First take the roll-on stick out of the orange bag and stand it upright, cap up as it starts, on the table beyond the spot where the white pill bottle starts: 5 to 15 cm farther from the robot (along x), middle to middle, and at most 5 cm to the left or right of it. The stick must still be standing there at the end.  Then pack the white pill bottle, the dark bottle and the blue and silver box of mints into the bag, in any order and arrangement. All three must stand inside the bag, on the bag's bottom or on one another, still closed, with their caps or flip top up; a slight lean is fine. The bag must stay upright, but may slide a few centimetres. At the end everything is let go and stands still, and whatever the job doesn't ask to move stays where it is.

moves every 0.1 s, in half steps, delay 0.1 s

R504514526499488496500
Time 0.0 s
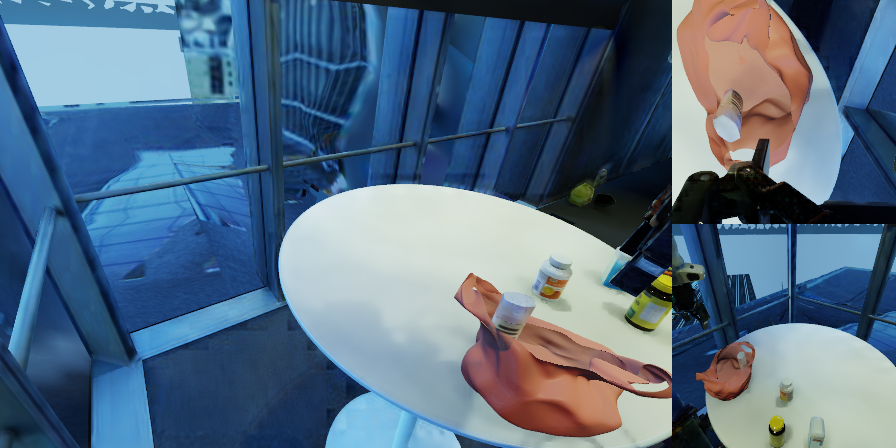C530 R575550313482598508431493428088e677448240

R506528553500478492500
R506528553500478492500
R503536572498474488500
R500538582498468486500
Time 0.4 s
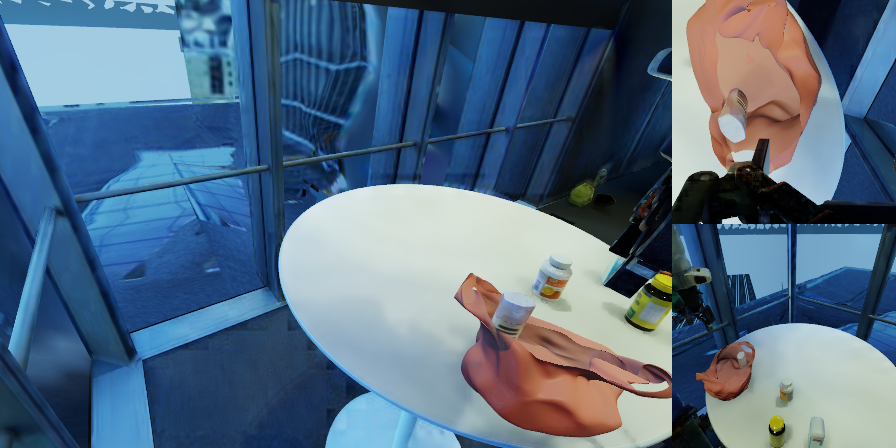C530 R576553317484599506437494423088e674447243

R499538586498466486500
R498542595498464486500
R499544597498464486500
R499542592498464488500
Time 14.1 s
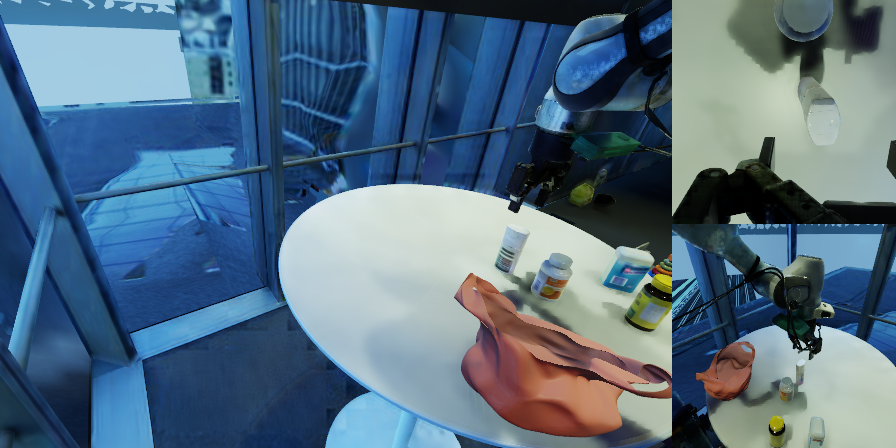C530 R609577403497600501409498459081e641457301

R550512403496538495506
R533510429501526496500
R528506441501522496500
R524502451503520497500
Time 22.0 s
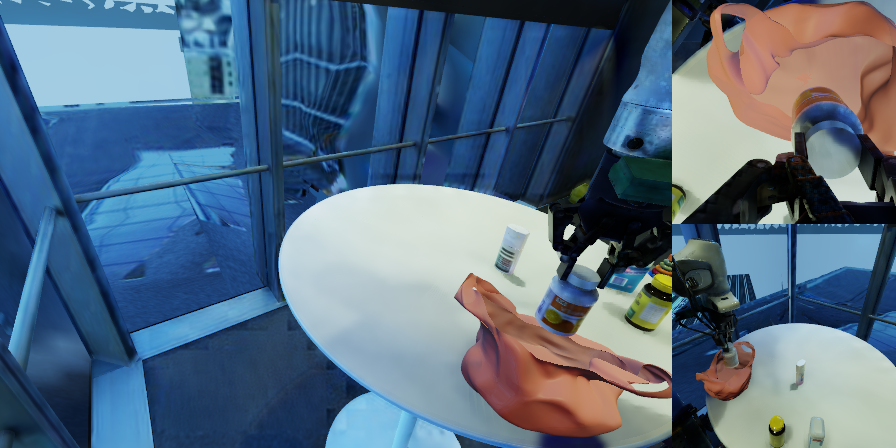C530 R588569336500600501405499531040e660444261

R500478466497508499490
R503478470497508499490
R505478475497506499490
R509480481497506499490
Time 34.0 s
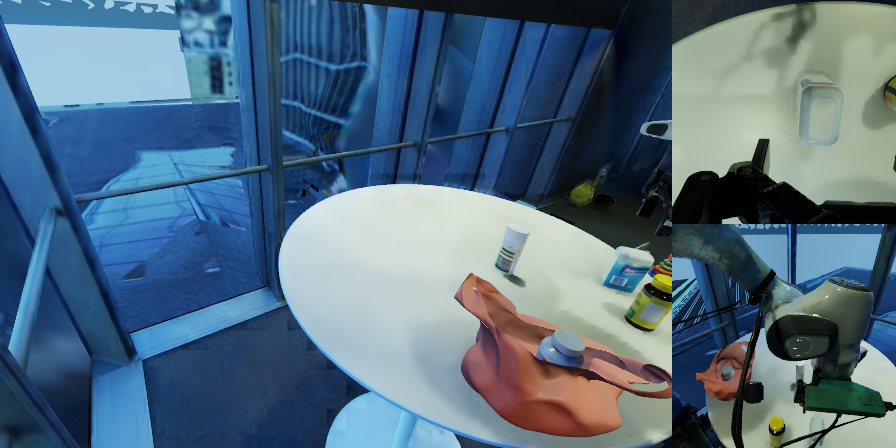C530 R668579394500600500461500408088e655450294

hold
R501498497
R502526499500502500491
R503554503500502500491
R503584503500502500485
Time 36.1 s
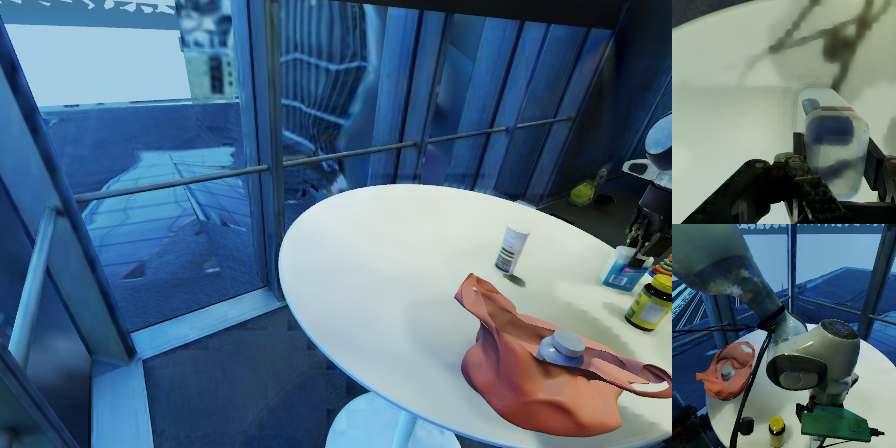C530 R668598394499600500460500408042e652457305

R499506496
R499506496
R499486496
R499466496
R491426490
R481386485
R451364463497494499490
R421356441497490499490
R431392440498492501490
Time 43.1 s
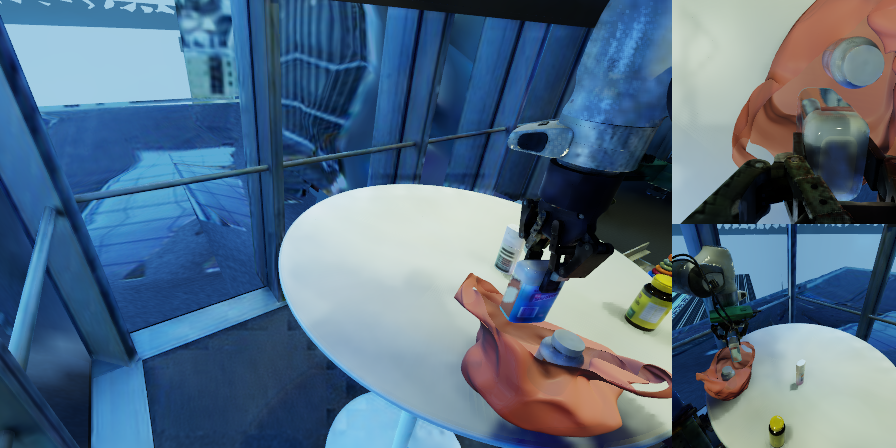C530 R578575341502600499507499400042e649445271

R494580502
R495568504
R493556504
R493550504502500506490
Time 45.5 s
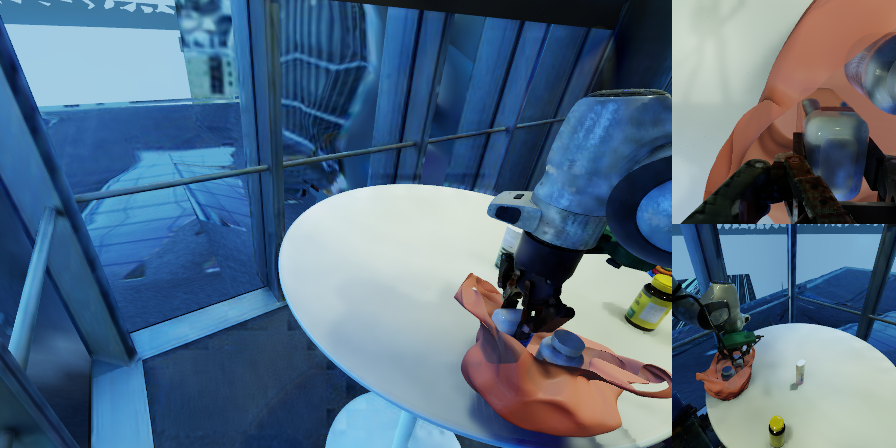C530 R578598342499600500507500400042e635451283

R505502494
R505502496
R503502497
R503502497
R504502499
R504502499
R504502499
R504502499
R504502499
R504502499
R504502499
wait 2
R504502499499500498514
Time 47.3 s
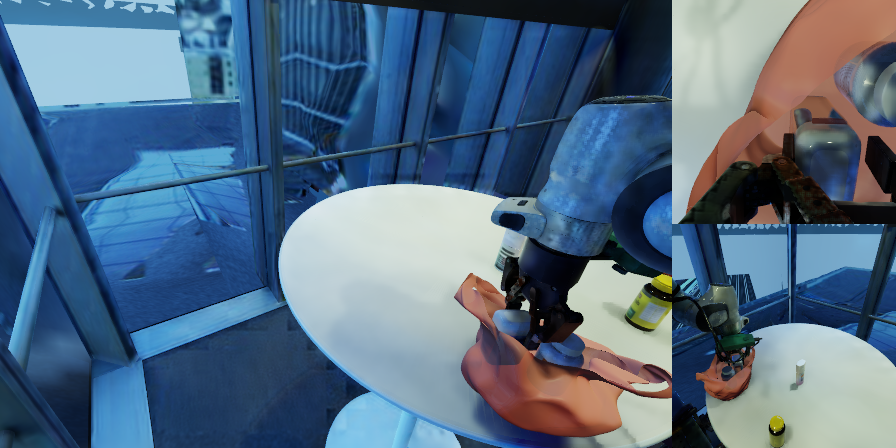C530 R580600340500600499507499400055e635451283

R488488514
R488490514
R489490512
R494494508
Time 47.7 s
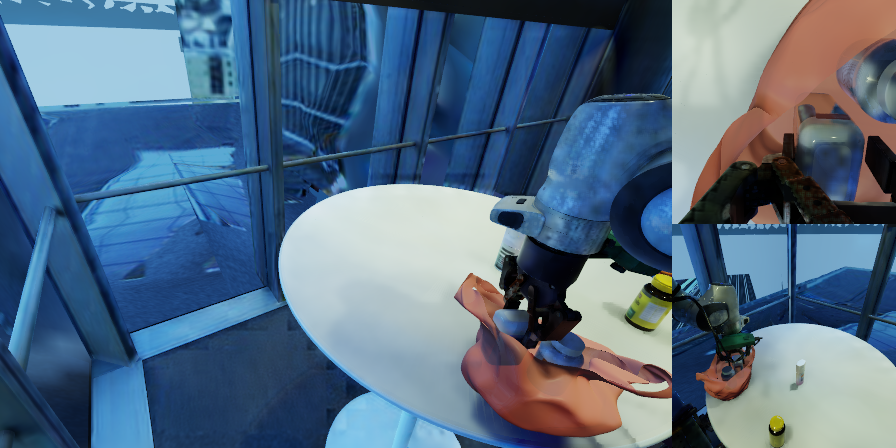C530 R579599340500600499507499400055e635451283

R499498504
hold
R504474501
R503444501
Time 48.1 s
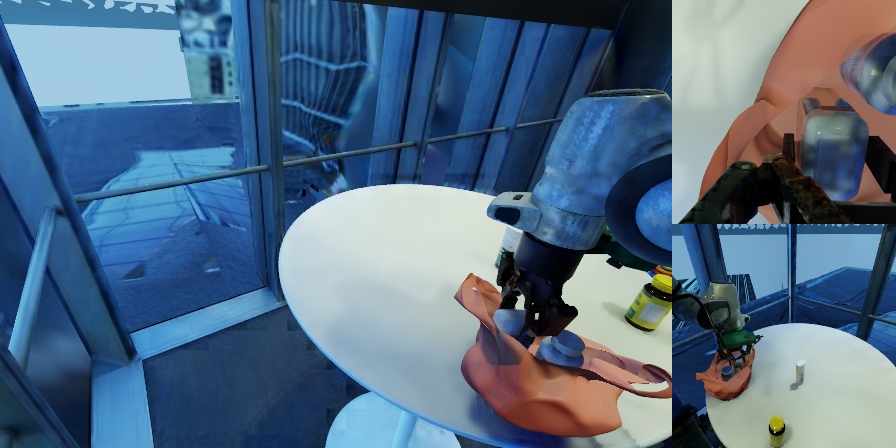C530 R578598341500600499507499400055e636450282

R519406507502498499512
R536376510503496501512
R565388515503492501527
R587410517503486503518
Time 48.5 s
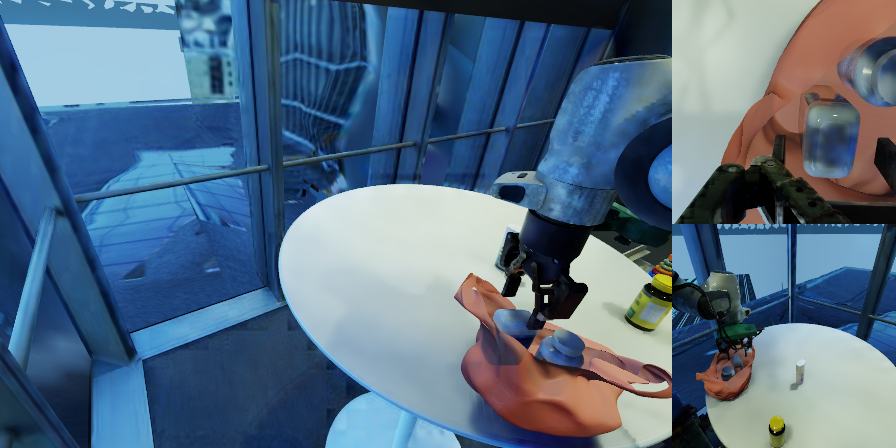C530 R579588343501600498508498400067e641448279

R603440516503482501517
R583470506503486501508
R582482502503486501500
R583486504501484502500
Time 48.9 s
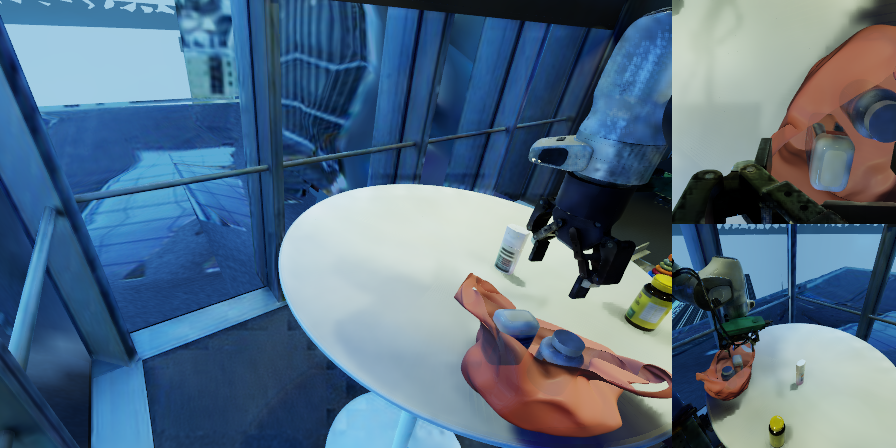C530 R590579347501600499514499401085e651445272

R595486508501480502500
R577486505501484502500
R580486507503484501500
R581486506503484501500
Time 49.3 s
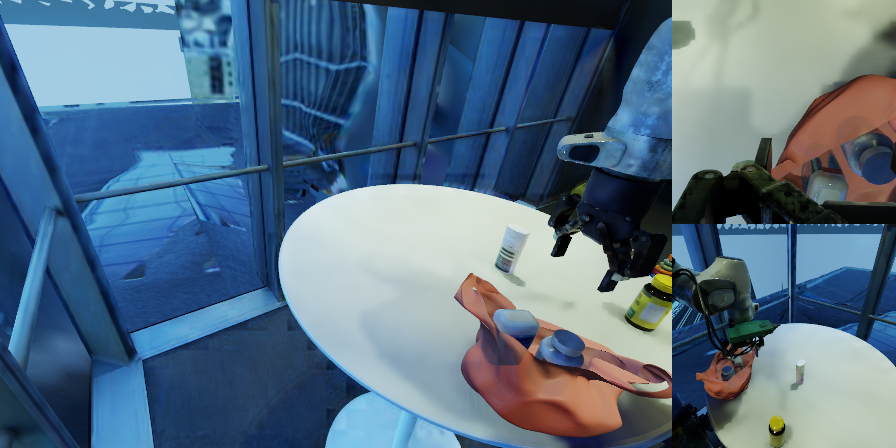C530 R601578350501600499520498402085e655444271

R591486510503480503500
R573488505503484503500
R577490505501484504500
R579490505503484503500
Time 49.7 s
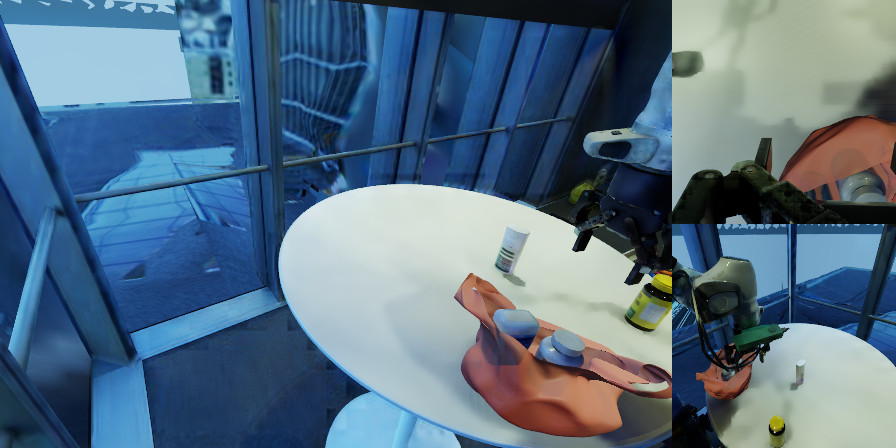C530 R613577354501600499527499404085e659444268

R589492510503480501500
R571492505503484501500
R571492505501484504500
R573494507501484504500
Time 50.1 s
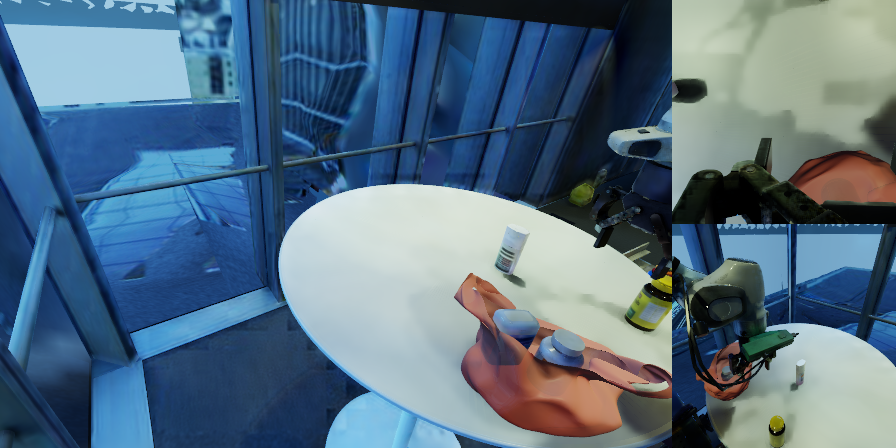C530 R624576357502600499534499406085e662444267

R585494511501480504500
R569496506503484503500
R571496505503484503500
R571496507503484503500
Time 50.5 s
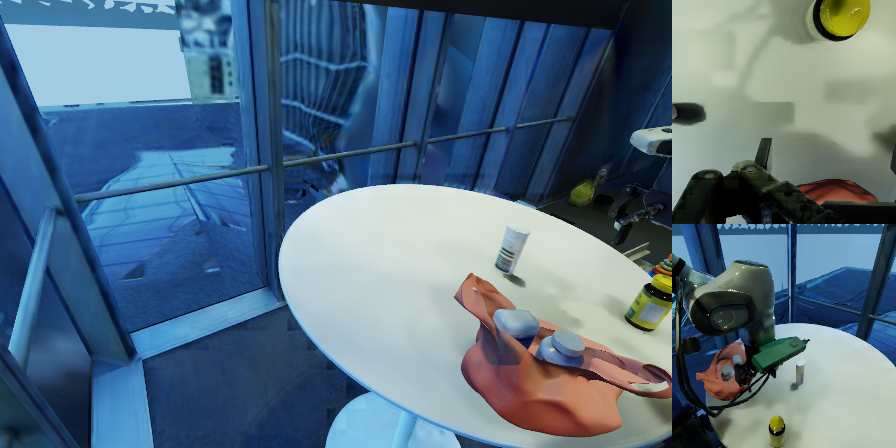C530 R636576360501600499540498408085e665444267

R576496510503482503500
R563496508503484503500
R557494508503486503500
R547494509503486503500
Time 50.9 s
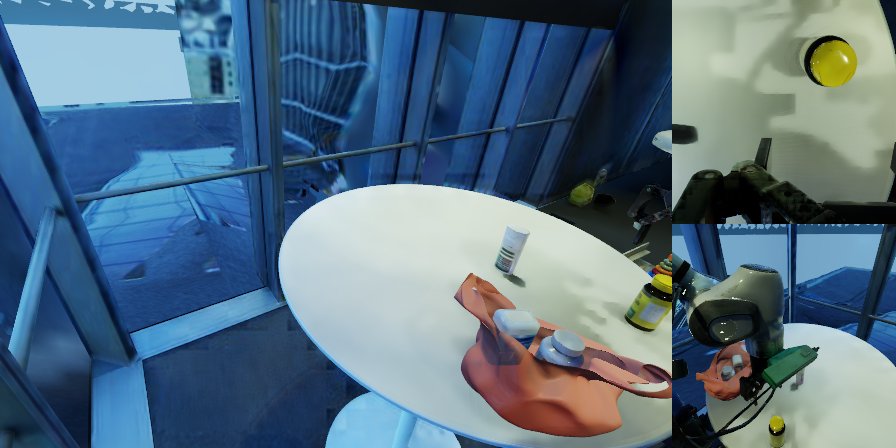C530 R647576362501600498546498411085e666444267

R540494508503488503500
R536492510503488503500
R530492510503490501500
R526494509503492501500
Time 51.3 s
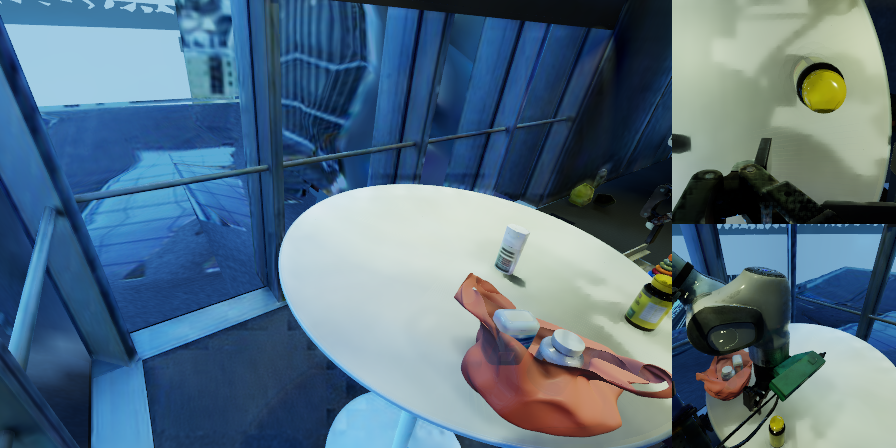C530 R653576363500600498550498413085e668444267

R521494508503492501500
R521496508503492501500
R521496508503492501500
R523498507502494499500
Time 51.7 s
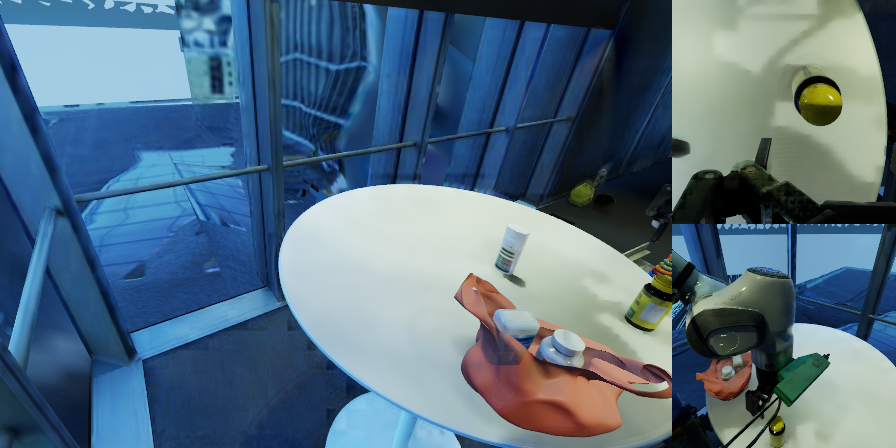C530 R656576364500600499552499414085e668444267

R516498505
R512498505
R506498505
R505500503
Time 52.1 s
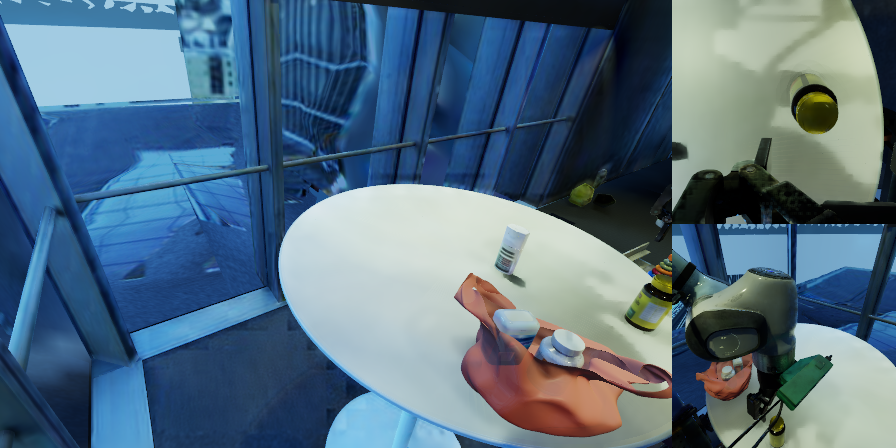C530 R658576364500600499553499415085e668444267

R505500503
R505500503
R503500503
hold
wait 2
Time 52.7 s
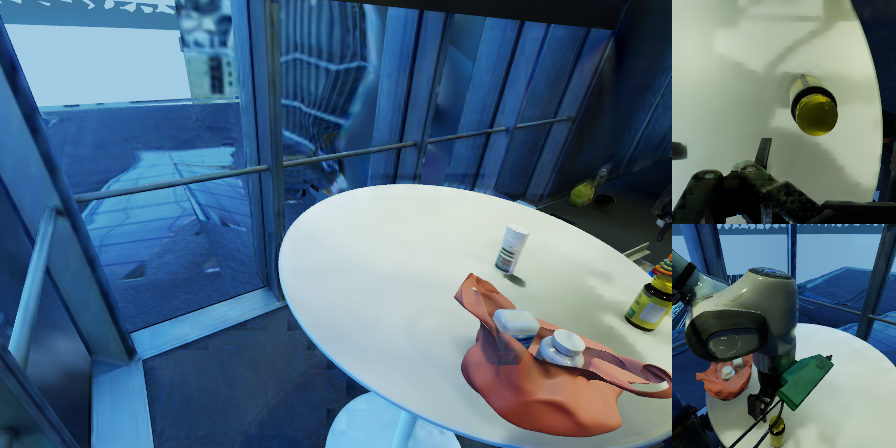C530 R658575365500600499554499416085e668444267

hold
R500526506500500500494
R502550512500500500494
R500580513503500501487
R495600512503502501492
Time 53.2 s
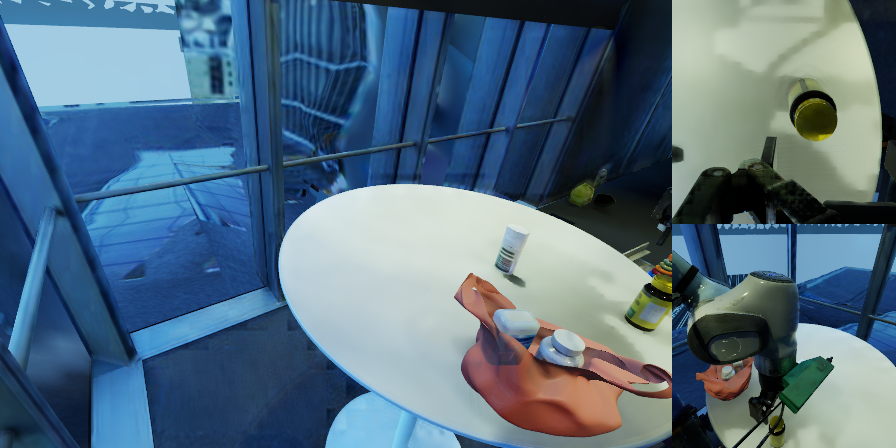C530 R659578365501600499554499416077e667444269

R491592505501502502494
R489578497
R488562495
R488538495
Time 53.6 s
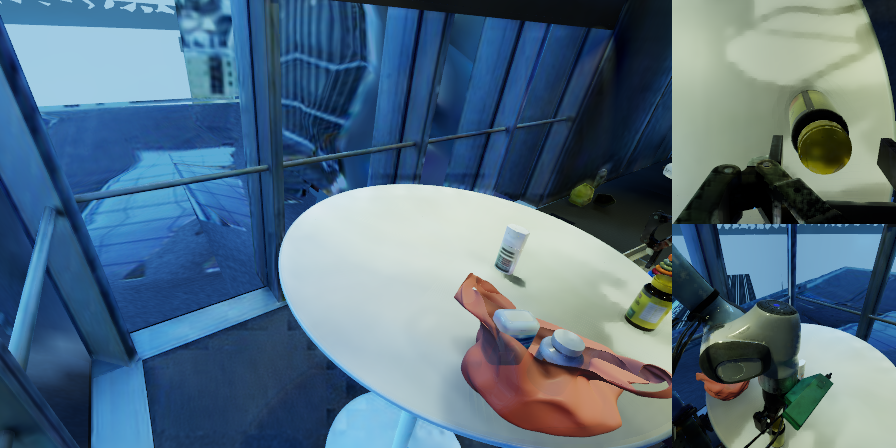C530 R660590366501600498554498416070e661446279

R487522498
R487510498503502503460
R485504498506502505460
R485502498506502505460
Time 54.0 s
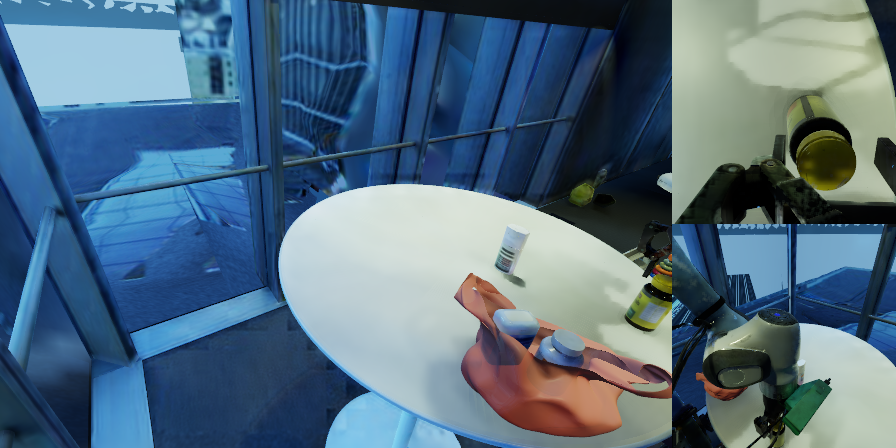C530 R661593365502600498555497416061e659446283

R484504496504502505460
R486504494503502503460
R489502493501500502461
R493504492501500502461
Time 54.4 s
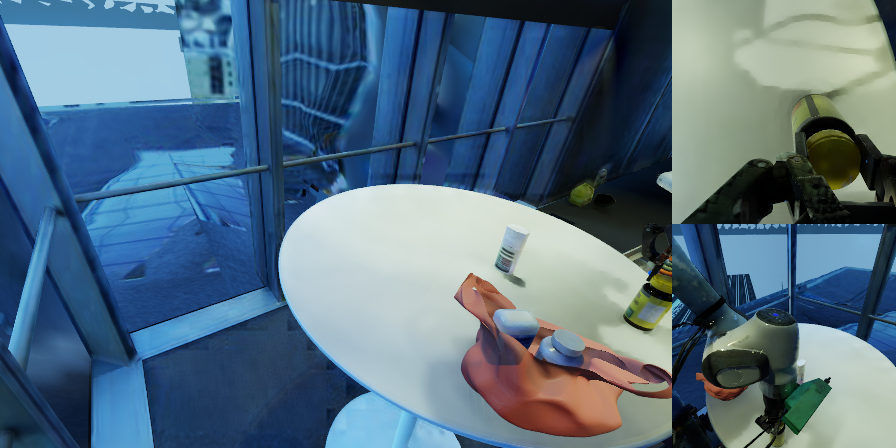C530 R659593366501600500554499416039e658446283

R495504491501500502461
R495504491
R497504490
R495504491
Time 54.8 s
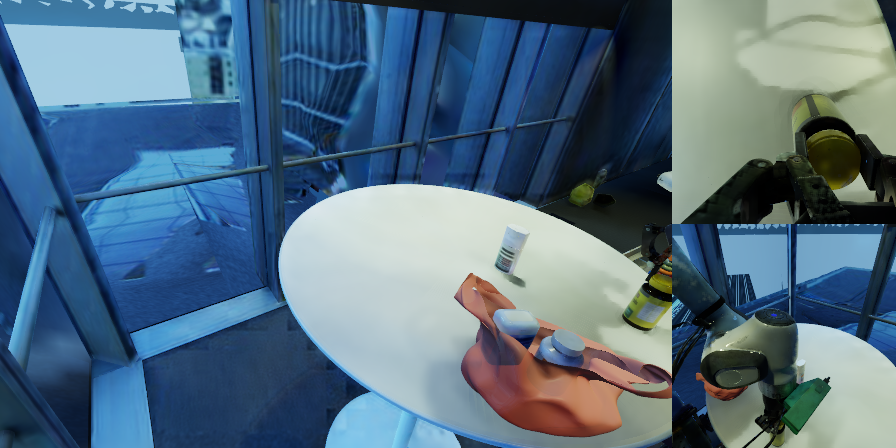C530 R659593366500600500554500416039e658446283

R498504492
R498484492
R498464492
R483430486
R471396482497498499490
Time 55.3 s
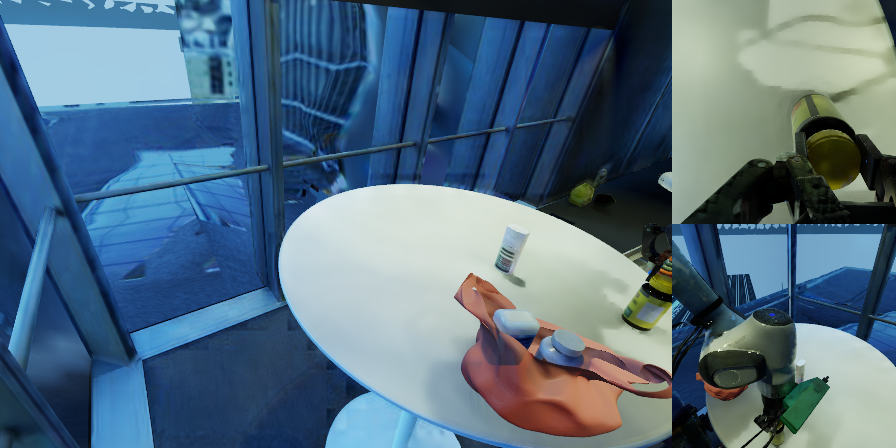C530 R658593366500600501555501416039e660446281

R441380470498492501490
R414376460500486500490
R406394454500484500490
R411416450501486497490
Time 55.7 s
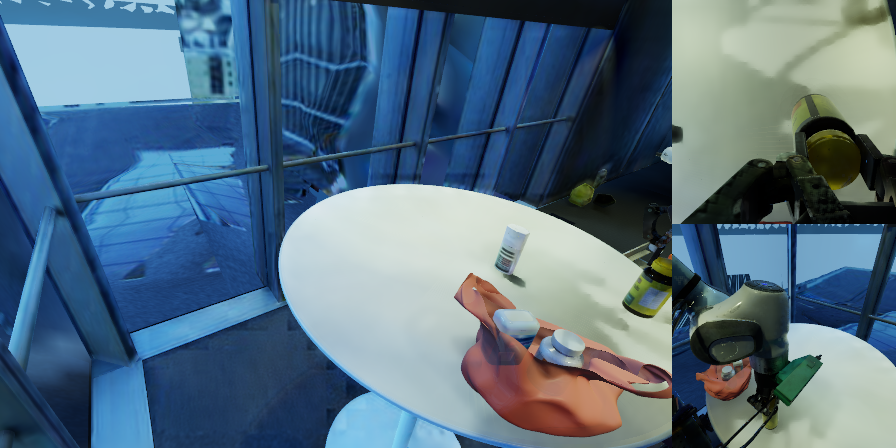C530 R649580362499600500559500420039e666444270

R422434451501486496490
R456454467501492496490
R460458471500492494490
R458458471500492494490
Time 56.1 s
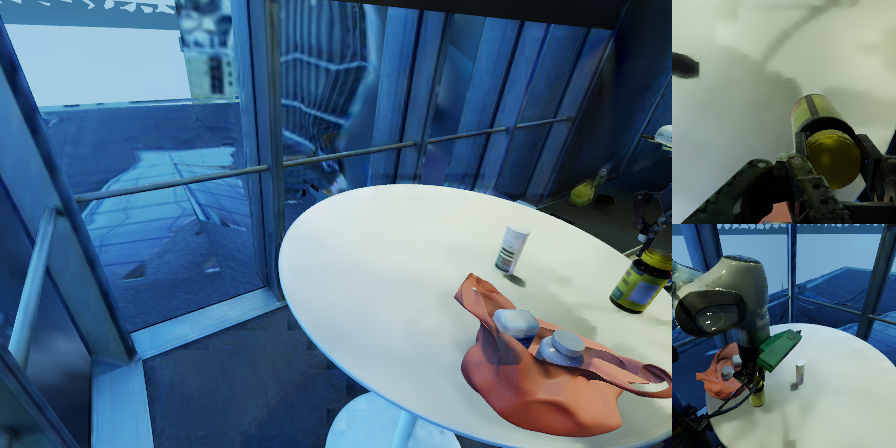C530 R635573356497600500566502425039e670444261

R444452467500490494490
R457458476500494494490
R452458473500494494490
R447458472501494496490
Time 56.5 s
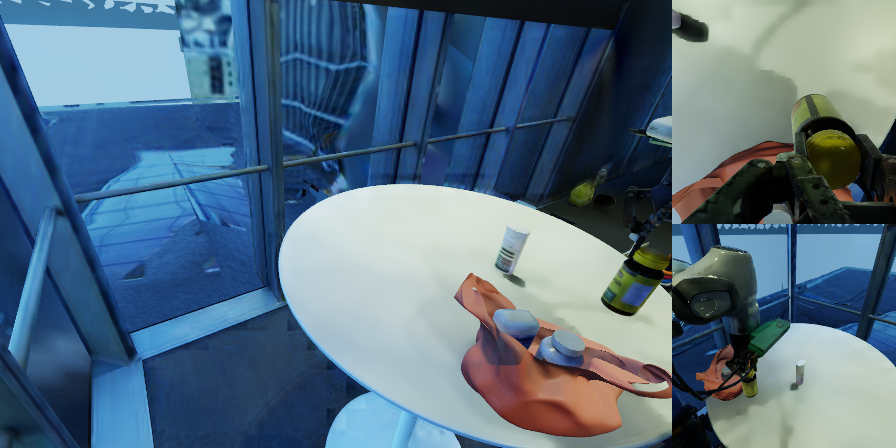C530 R626570351498600500571501430039e671444258

R436456468501492496490
R426454464501492496490
R421454462499490496490
R420454464499490496490
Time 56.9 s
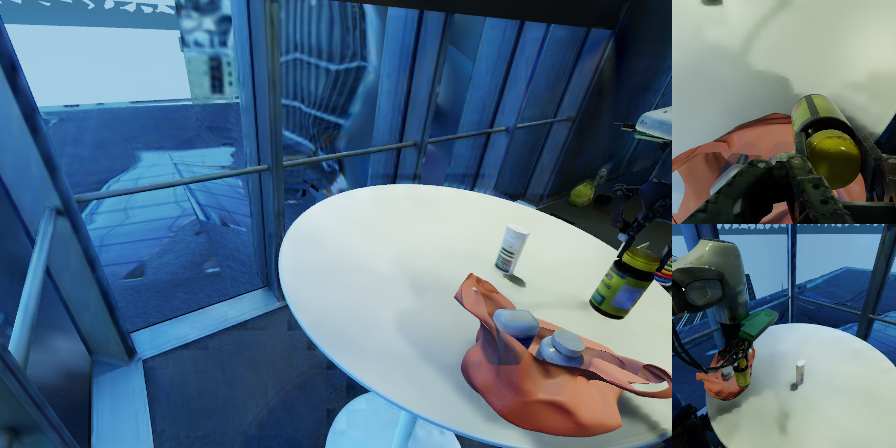C530 R615567346498600500576502435039e672444256

R445458479499496496490
R445460484501496496490
R442460482500494494490
R428458476498492494490
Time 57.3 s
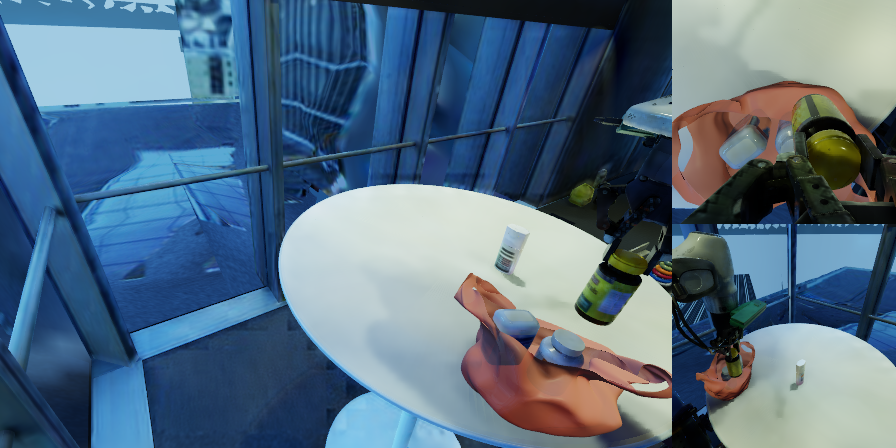C530 R605564340498600500580502440039e672444256

R418458471498490494490
R411462471498490494490
R417468475500492494490
R437474486500496492490
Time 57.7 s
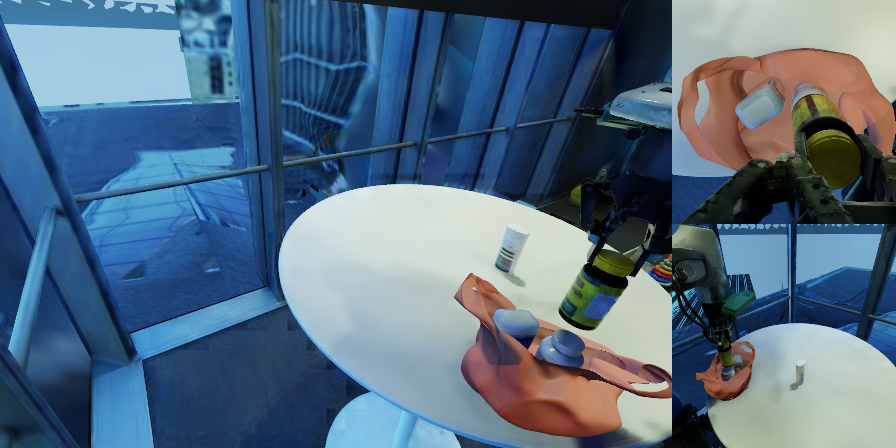C530 R593561334497600500584503446039e671444256

R447480491498498492490
R455482497498498492490
R458482498498500494490
R460482500498500494490
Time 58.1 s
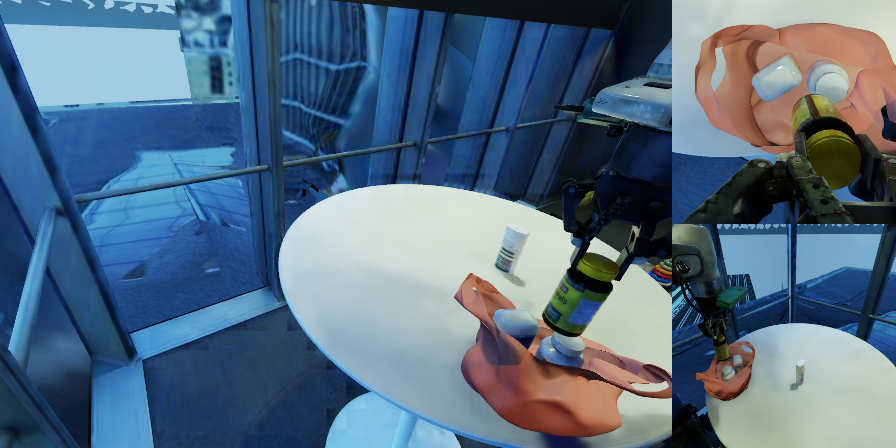C530 R585560330497600500587503450039e668444258

R466482500500500494490
R471482503500502492490
R474482504500502492490
R476484503498502494490
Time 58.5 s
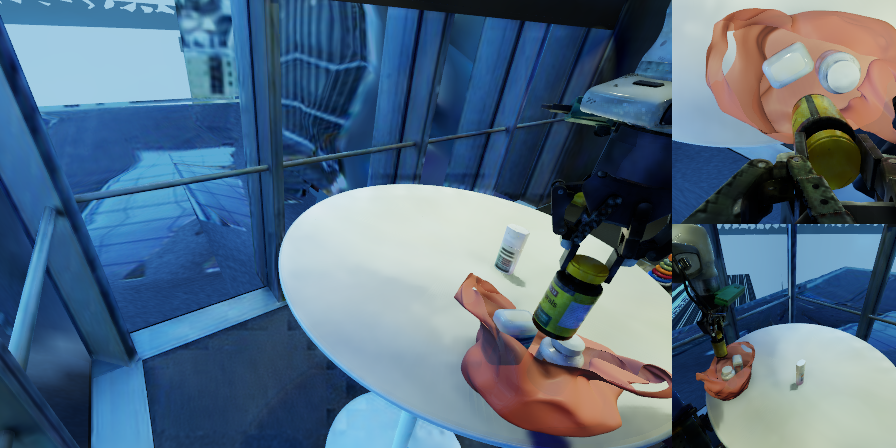C530 R580560328497600500588503452039e666444259

R476484503498502494490
R478484505498502494490
R483484507500502494490
R486484509500504494490
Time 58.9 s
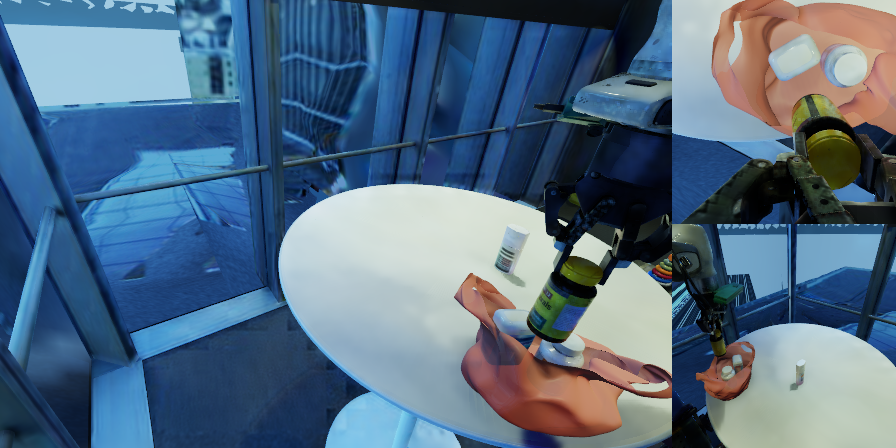C530 R578559327497600500588503453039e665444259

R490484509500504494490
R493484511498506494490
R495484512498506494490
R495484512498506494490
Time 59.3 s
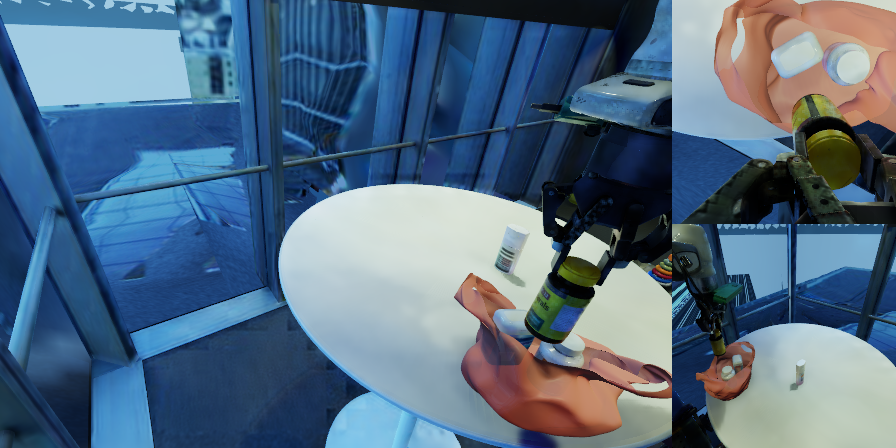C530 R577559327497600500589502454039e664444259

R495486512500504494490
R497492509
R500496508
R504500507
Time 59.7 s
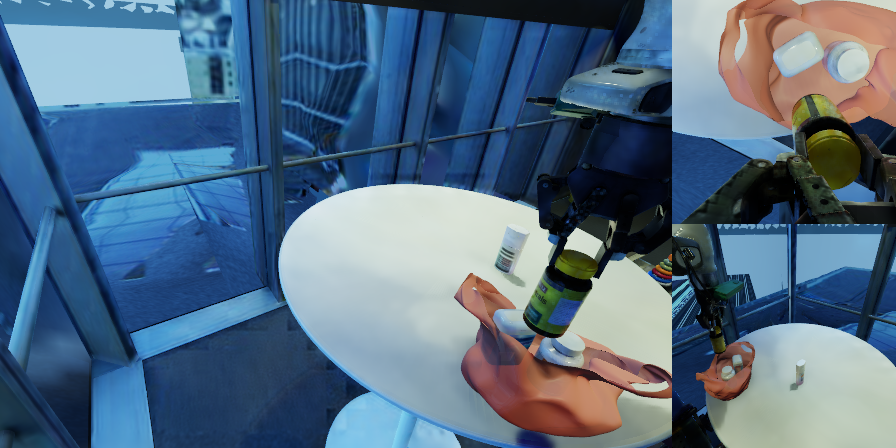C530 R575557328499600499588500452039e663444260

R509502508
R508502506
R508500504
R504500501
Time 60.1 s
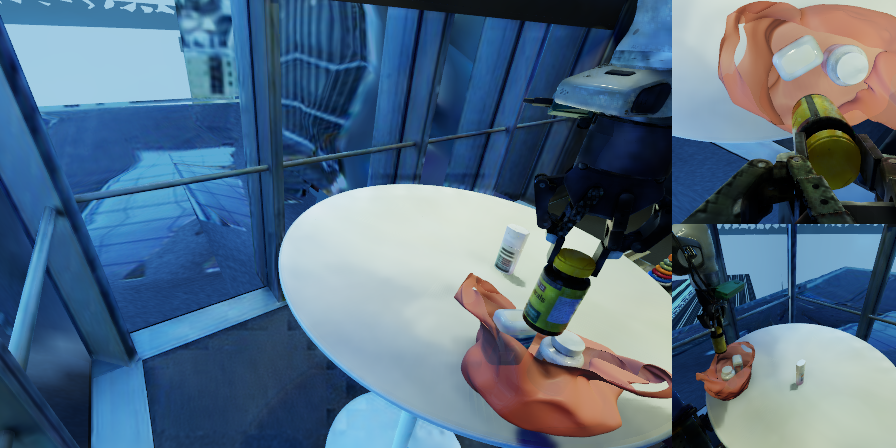C530 R576557329500600499588499452039e662444261

hold
hold
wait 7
R504516505501496502490
R507532515501490502490
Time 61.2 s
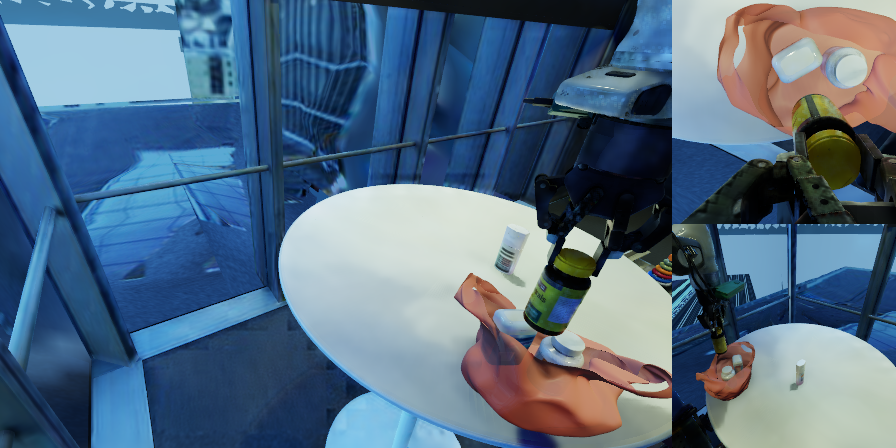C530 R576558329501600500588499452039e662444261

R505556515501490502490
R501578516501490502490
R496594516501492502490
R494602514501494502490
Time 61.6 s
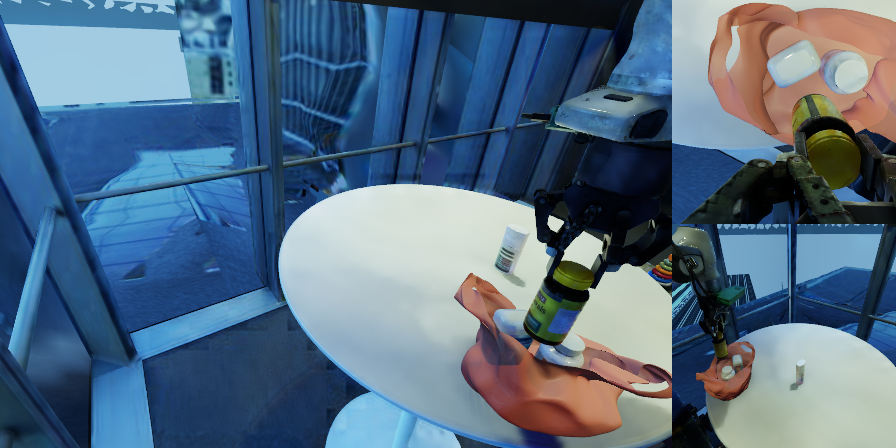C530 R578564329501600500589499454039e660444262

R494602514
R491598513
R491572513
R491564511
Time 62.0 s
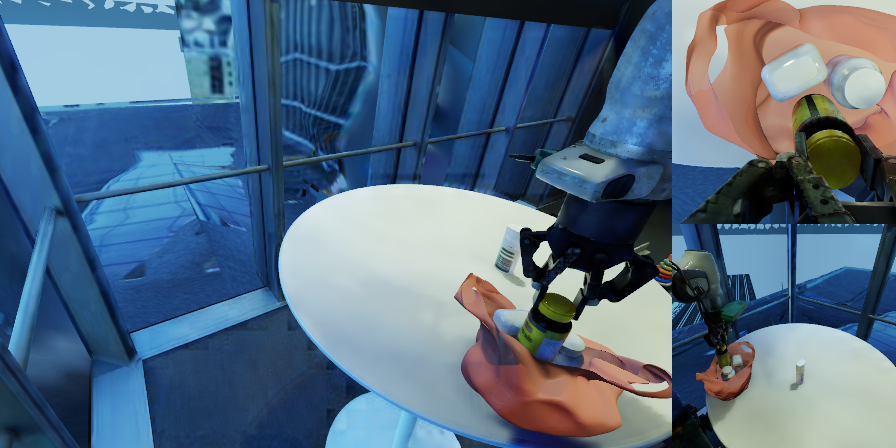C530 R578576329502600501589499455039e654444266

R488556510
R488552510
R490548507
R491544505
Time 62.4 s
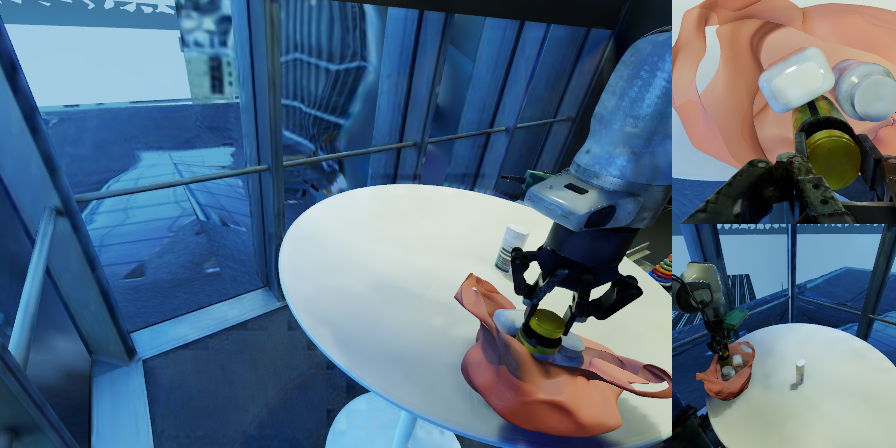C530 R578584330502600501590498455039e648445270

R492538502
R492534502
R492530502
R492530502
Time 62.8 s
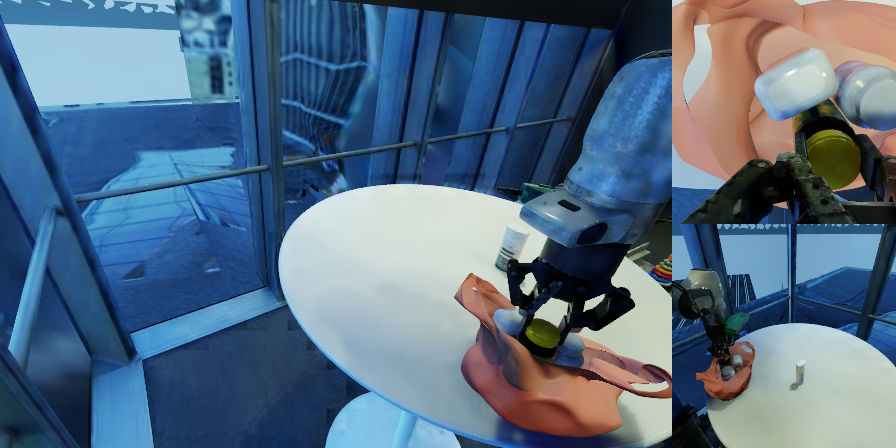C530 R579589330502600501590498455039e645446272

R494530500
R492524500
R492518500
R490514503
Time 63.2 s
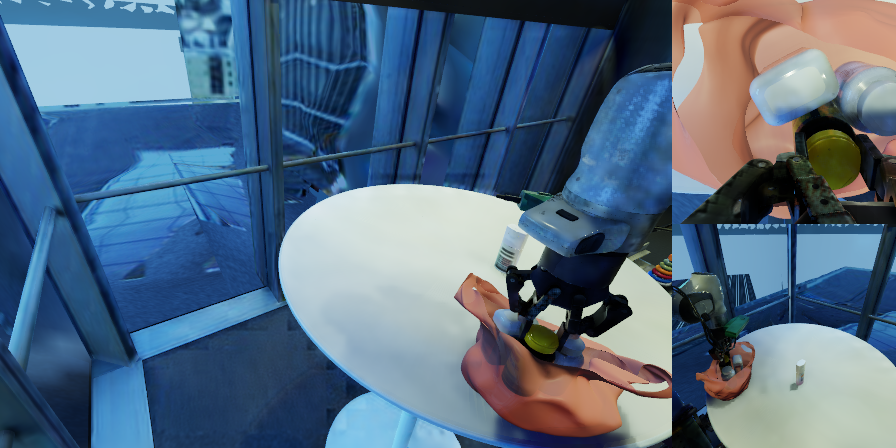C530 R579591330502600501589498455039e643446273

R490510503
R490510503
R490510503
R492510502
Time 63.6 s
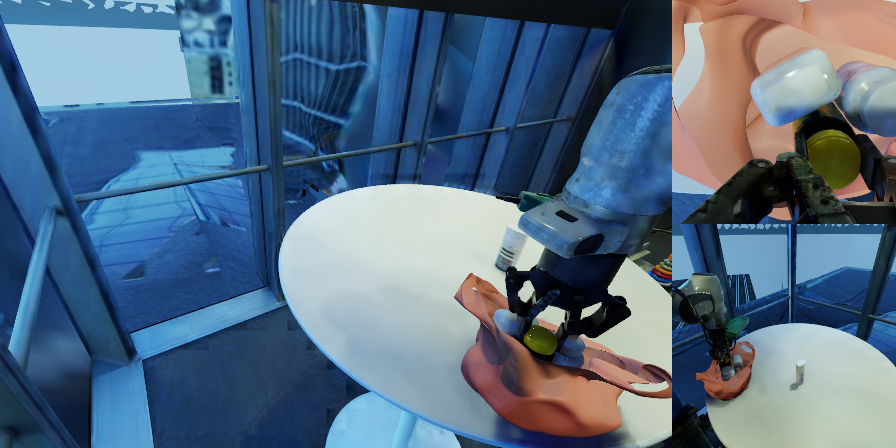C530 R579591330502600501590499456039e643446273

R494508502
R496504499
hold
hold
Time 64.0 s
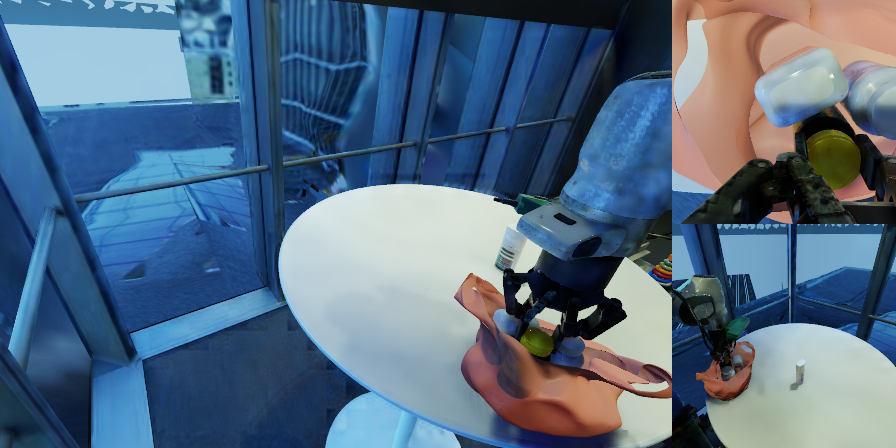C530 R578593330500600500590500456039e642447274

hold
hold
hold
R501500502500500500514
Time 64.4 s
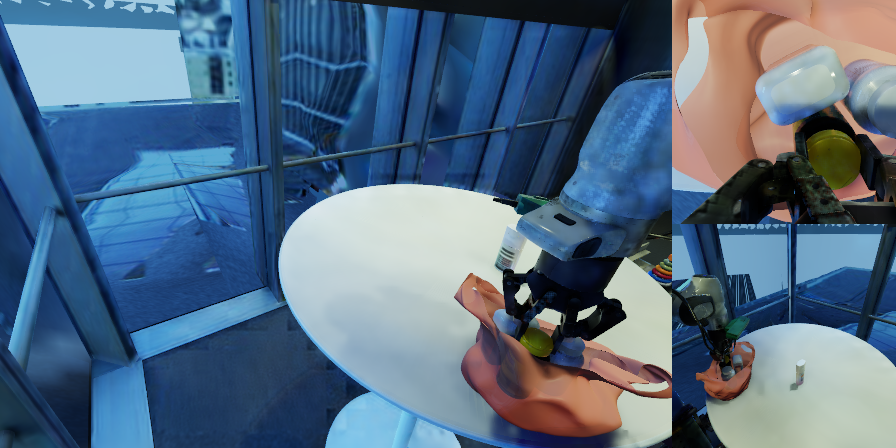C530 R578593330500600500590500457039e642447274

R501500502500500500514
R501500502500500500514
R501500502500500500508
hold
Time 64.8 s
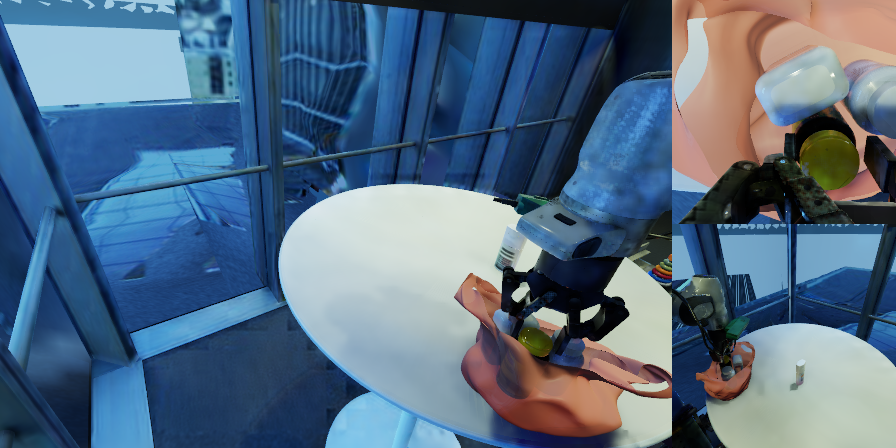C530 R578593330500600500590500456053e642447274

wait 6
R500478500
R500456500
R500422500
R505392496
R510368493497500499510
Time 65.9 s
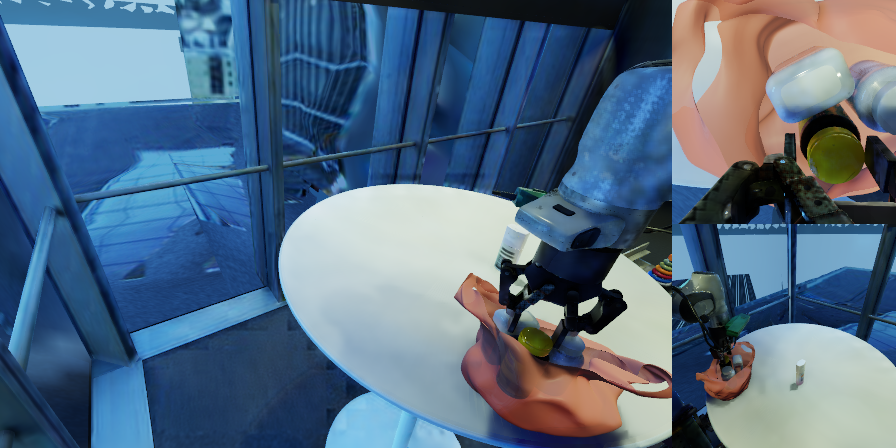C530 R576589331499600500590501457053e644446273

R515356493499500496510
R521354493501500496532
R524356495501500496524
R526396496503502495522
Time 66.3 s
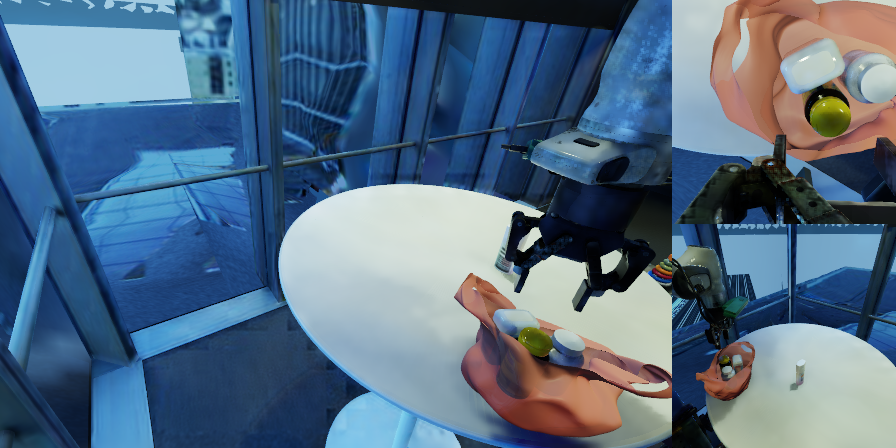C530 R575570330498600499590502457070e654444266

R527436498503504495513
R529472499502504493500
R530492501501504491500
R528498502501504491500
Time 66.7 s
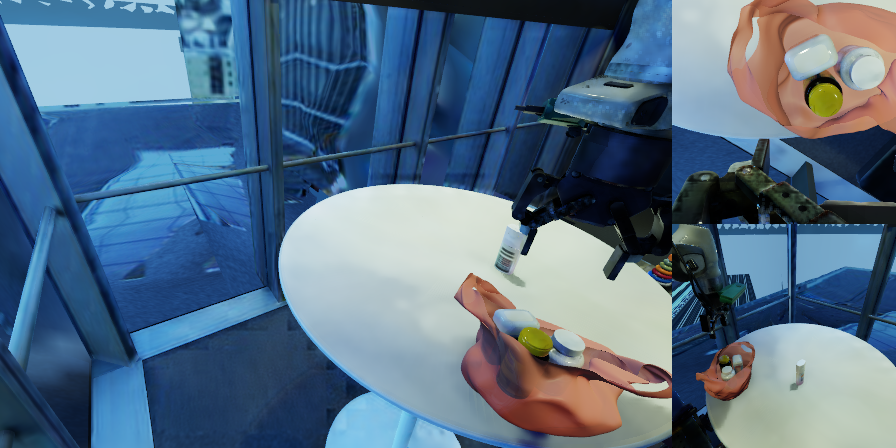C530 R575560330496600499591503458088e661444262

R526496502503504491500
R521496502502504493500
R513494500
R505492496
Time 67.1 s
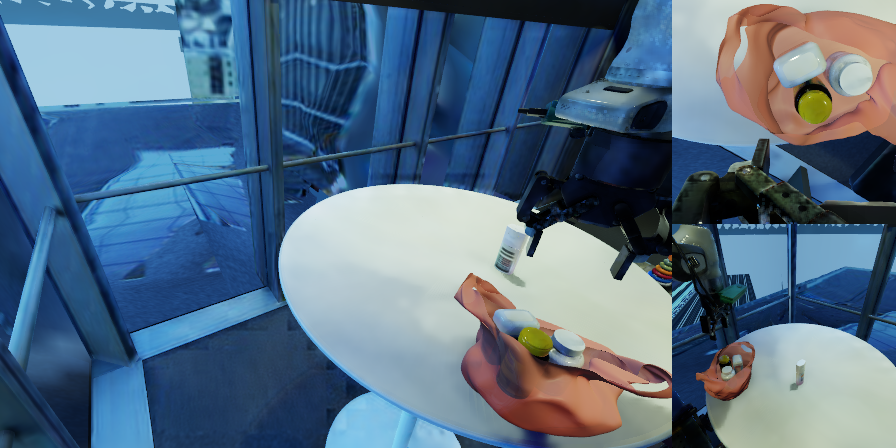C530 R577561330500600499590500457088e661444262

R501494497
R499496496
hold
hold
